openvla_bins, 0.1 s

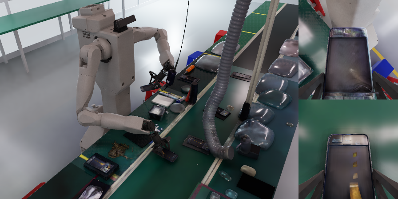R 111 356 1754, 55 83 12, -57 47 -67, 76. L 23 -112 2172, -64 69 34, -27 -62 73, 75. Camera 1318, 0 -83 -56

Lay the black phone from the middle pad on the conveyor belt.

131 133 126 128 128 128 152 125 129 124 128 127 125 153
